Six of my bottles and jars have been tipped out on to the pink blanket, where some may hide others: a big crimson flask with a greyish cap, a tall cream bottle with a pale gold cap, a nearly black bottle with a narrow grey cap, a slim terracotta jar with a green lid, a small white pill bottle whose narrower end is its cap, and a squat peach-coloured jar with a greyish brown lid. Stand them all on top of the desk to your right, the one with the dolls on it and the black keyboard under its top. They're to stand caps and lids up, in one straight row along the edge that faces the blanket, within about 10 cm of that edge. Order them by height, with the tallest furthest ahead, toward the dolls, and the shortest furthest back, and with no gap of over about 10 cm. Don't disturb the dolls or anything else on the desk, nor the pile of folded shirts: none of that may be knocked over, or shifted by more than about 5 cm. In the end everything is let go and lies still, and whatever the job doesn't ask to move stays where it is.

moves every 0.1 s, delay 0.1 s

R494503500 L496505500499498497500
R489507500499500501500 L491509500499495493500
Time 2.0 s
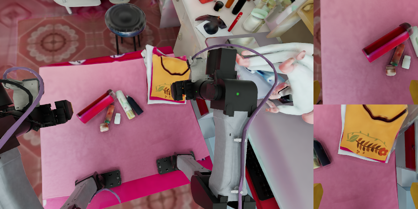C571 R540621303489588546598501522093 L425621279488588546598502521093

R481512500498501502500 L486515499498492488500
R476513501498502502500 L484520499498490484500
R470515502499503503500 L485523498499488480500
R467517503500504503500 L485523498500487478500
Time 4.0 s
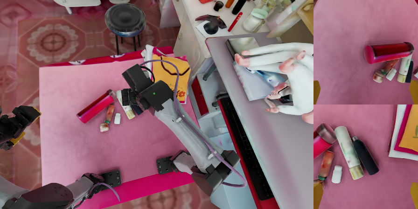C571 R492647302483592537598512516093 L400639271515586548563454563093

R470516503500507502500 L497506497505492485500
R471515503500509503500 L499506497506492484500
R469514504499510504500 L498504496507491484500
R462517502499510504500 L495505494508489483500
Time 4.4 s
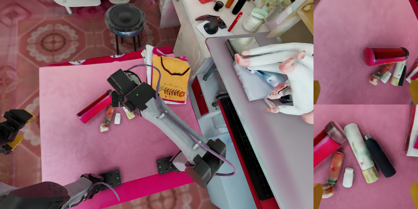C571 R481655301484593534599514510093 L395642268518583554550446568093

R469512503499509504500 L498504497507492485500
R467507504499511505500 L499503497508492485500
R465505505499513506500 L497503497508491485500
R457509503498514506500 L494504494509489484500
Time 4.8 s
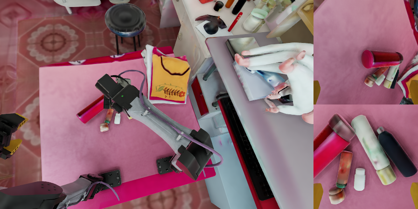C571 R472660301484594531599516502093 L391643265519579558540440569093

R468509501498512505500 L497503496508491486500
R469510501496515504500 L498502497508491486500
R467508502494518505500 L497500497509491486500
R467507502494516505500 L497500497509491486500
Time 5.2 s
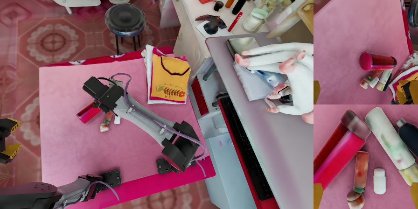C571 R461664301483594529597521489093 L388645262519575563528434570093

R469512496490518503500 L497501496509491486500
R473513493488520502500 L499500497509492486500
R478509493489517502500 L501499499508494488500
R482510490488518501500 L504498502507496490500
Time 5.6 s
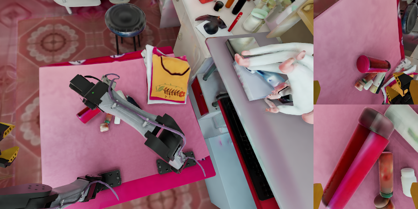C571 R450668303483595527593525472093 L384646259519571568518429569093

R487509489487518500500 L507497504506498492500
R487508491488517499500 L508497504505498492500
R490509489487516498500 L507497504505498493500
R493509488487516498500 L507497504505498493500
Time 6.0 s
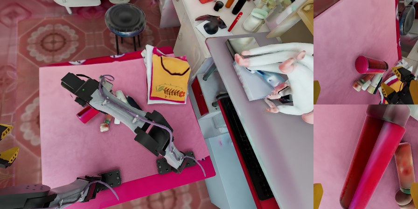C571 R443669303484596522585525454093 L385646260520569570515427567093

R495508488488515497500 L506497503504499494500
R498508487489512497500 L505497502503499495500
R499508487489512497500 L504498500501500496500
R499508487488514496500 L504499499500500497500
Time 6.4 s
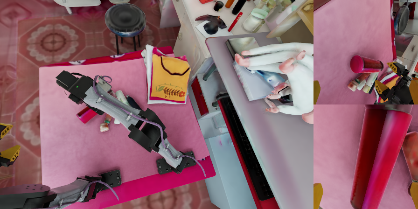C571 R441670303485597519579523444093 L385645261521566572513425565093

R499507488489512496500 L503500499
R500508488489512496500 L502500499
R503508485489512495500
R504507486490509495500
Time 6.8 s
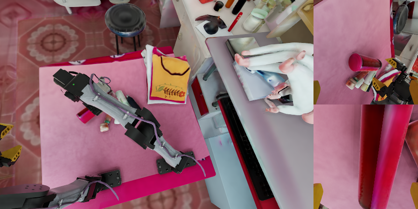C571 R439670304486598515572520433093 L386645260522565572511425565093

R505507487492506496500
R507507486493503495500
R507507487494501496500
R507507488494500495500
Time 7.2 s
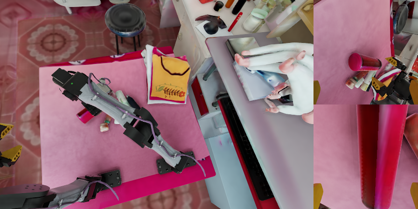C571 R438671303487598514568519429093 L386645260522565572510425565093

R506506488494500496500
R506506489495500496500
R504504493496500497500
R502503496
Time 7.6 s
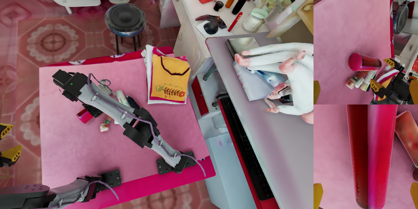C571 R440672300490599509569513429093 L386645260522565572510425565093

hold
hold
R499498502
R499497502
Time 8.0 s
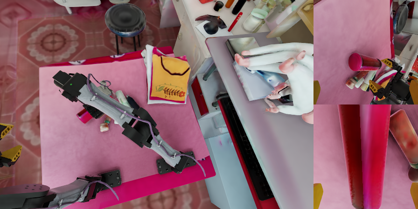C571 R440673300491599508569512428093 L386645260522565572511425565093

R499498502
hold
hold
hold
R501511503501500500490
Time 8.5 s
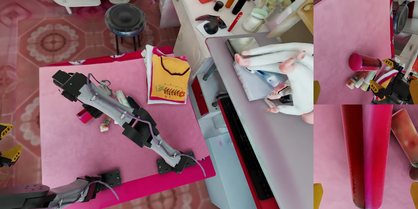C571 R440672300491599508569512429093 L386645260522565572511425565093

R501520505501500500490
R501531506501500500494
R498529508
R494523510503499504500
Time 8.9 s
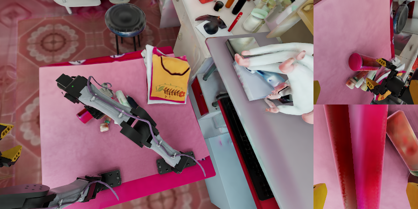C571 R442681299495600506569508428084 L386645260522565572511425565093

R493517510504499505500
R494515510504499504500
R496514509503499503500
R496511508503499503500
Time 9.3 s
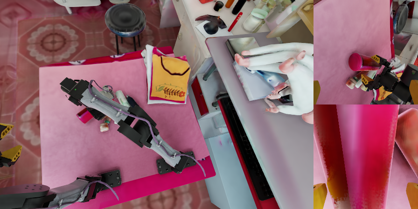C571 R440686300492599507569510428084 L386645260522565572511425565093

R498510507502499502500
R500512506
R500513506
R500515506
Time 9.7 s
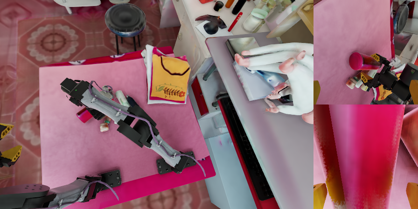C571 R439687301491599508569512428084 L386645260522566572511425565093

R501516506
R501514506
R502511505
R501509506
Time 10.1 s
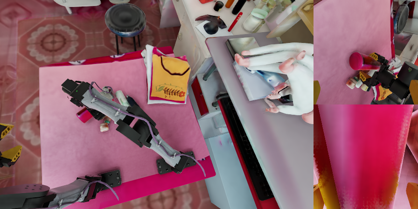C571 R439689301491599508569512428084 L386645260522566572511425565093

R502508505
R502508505
R502507505
R502506504
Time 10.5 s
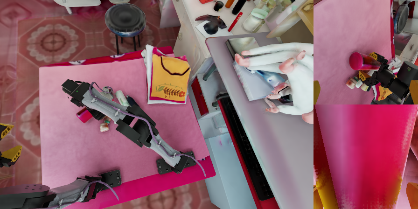C571 R439690301491599508569512429084 L386645260522566572511425565093

R501503503
R500501502
hold
hold
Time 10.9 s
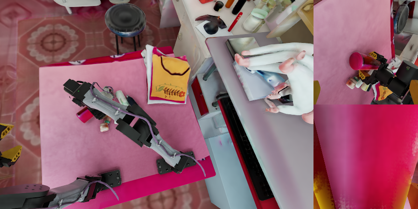C571 R439691302490599509569513429084 L386645260522566572511425565093

hold
R501501500500500500460
R501500500500500500460
R502500499500500499460
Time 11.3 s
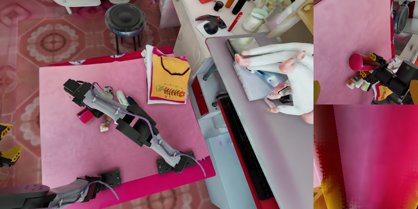C571 R439691302490599509570514429066 L386645260522566572511425565093

R502500499500500499460
R502500499500500499460
R502500499
R502500499
R502500499
R502500499
R502500499
R502500499
R502500499
R502500499
R502500499
R502490499
R502480499
R509467499500500498490
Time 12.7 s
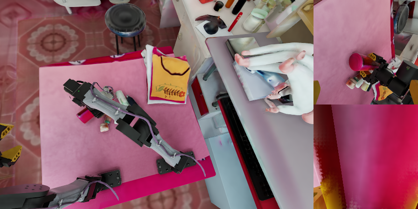C571 R440691302491599508570512429066 L386645260522566572511425565093

R514454501502500497490
R526440505505501497490
R536427509509501498490
R530432511510501500490
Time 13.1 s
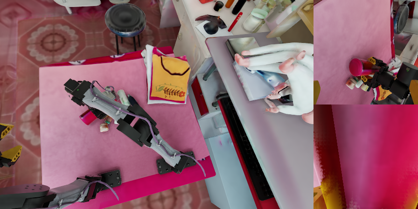C571 R446687300499600505571504430066 L386645260522566572511425565093

R539427511513501500490
R546431508514500498490
R551439504513500496490
R549441505513500496490
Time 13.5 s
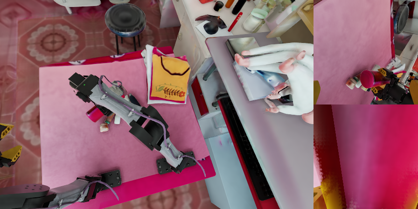C571 R460673301505599512571505429066 L386645260522566572511425565093

R544445507513500497490
R531455507511500499490
R532458505511499499490
R536458504511499498490
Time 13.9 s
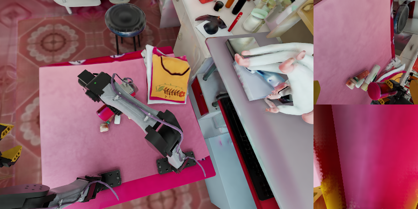C571 R471665301510598517571505430066 L386645260522566572511425565093

R542456503512499497490
R533456505512500499490
R535457505513500499490
R538460503513499498490
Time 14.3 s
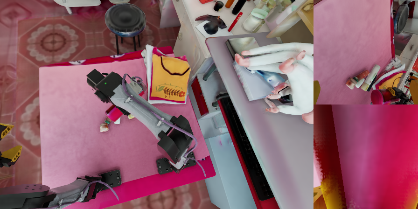C571 R483659300515596522572505431066 L386645260522566572511425565093

R545461502513499497490
R535462504513500498490
R535461504514500498490
R537463503514500497490
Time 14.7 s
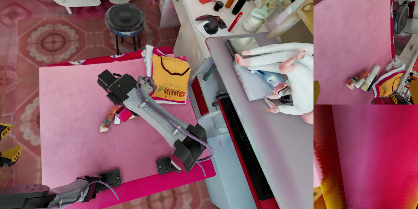C571 R494654299519594527572505431066 L386645260522566572511425565093

R545463501514500495490
R537464504513500497490
R538463504514500496490
R540464503514499496490
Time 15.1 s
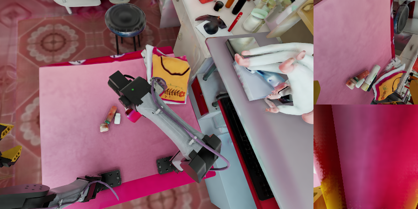C571 R504650298522592531572506431066 L386645260522566572511425565093

R546464501515500494490
R537465502514500496490
R537463503515500495490
R539464503515500494490
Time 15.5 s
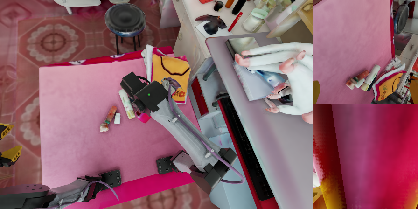C571 R516645297527589537573506432066 L386646260522566572511425565093

R546463502516501493490
R538465502515501495490
R538463502515501494490
R539463502515501493490
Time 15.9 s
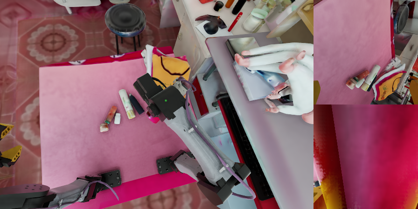C571 R528640296532585542572507431066 L386646260522566572511425565093

R544461501516502492490
R537463501516501494490
R537461500516502493490
R538461500517502492490
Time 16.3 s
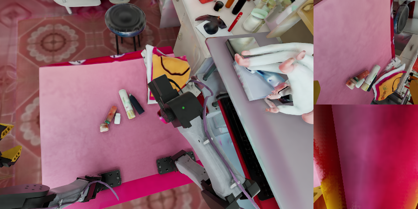C571 R539634294537580546572507431066 L386646260522566572511425565093

R543459500517504491490
R536462501516503493490
R535459502518504493490
R536458502518504492490
